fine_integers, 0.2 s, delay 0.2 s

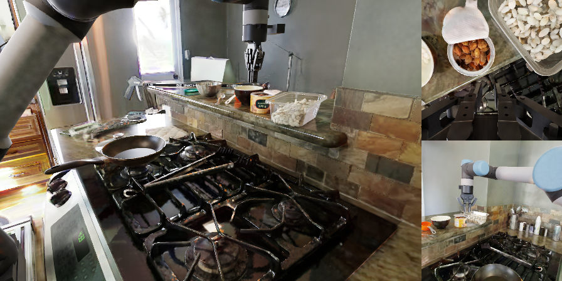R 768 74 297, -1 -1 -100, -44 -90 1, 19. Camera 172 -536 392, 53 77 -35, 82 -57 -1
76840,7392,29665,30533,-7032,-98,1873

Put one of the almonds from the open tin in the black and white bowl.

81014,7588,29350,30281,-8107,-159,1874
